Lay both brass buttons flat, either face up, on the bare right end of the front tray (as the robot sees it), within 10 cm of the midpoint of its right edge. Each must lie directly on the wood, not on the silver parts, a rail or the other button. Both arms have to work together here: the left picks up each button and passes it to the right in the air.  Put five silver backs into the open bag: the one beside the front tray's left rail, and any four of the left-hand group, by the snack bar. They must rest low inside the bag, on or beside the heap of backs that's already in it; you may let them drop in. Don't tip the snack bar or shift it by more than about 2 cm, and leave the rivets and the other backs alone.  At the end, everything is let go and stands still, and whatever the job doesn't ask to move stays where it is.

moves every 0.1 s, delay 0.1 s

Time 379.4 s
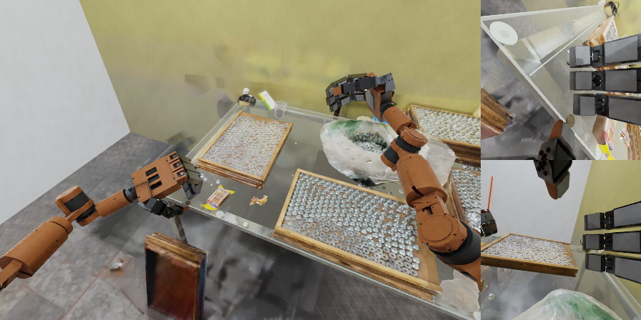C542 R584598444403524491487424437058e597603307 L453664375514598514530483594019e372622282 E500541

hold
hold
hold
hold
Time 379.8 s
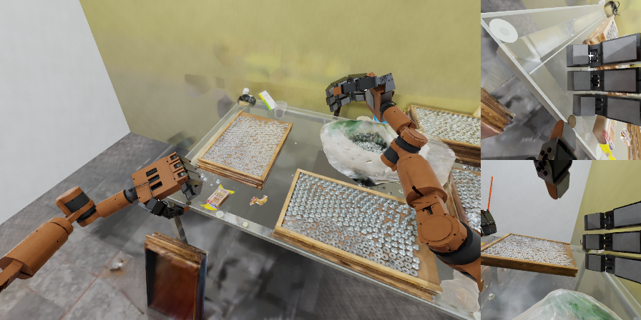C542 R584598444403524491487424437058e597603307 L454665375514598513530483594016e372622282 E500541

hold
L500498500
L500497500
L500496500
L500496500
L500498500
hold
